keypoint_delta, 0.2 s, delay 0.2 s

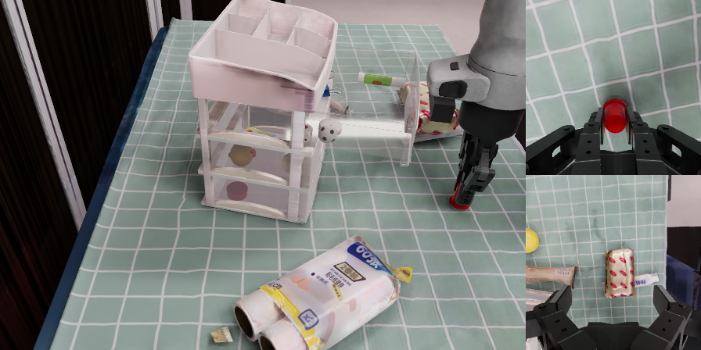R 298 174 856, -4 100 1, 100 4 -7, 85. L 301 464 545, 1 100 -2, 23 1 97, 21. Camera 497, 1 63 78, 100 -1 0

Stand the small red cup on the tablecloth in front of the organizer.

L500499501507501529493501470
